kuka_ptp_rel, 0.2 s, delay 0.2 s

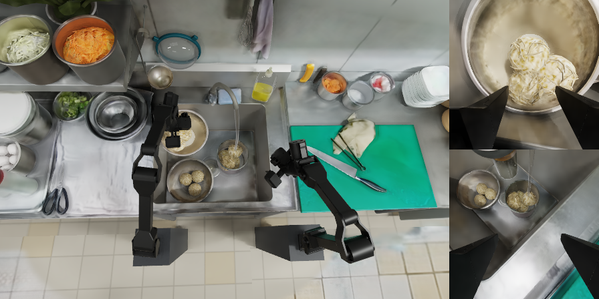R joints 14 85 51 -32 -14 -28, 309 -188 384, 32 33 -89, 71 -70 -1, 86. L joints -8 141 115 -57 0 78, 495 241 297, 11 -2 -99, -99 -8 -11, 64. Camera 57 77 1403, 30 -6 -95, -2 -100 5

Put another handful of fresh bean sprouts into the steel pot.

R: GRIP(86.0)
L: PTP_REL {A1 0.78, A2 1.16, A3 2.24, A4 -1.60, A5 0.59, A6 2.91}
L: GRIP(64.6)
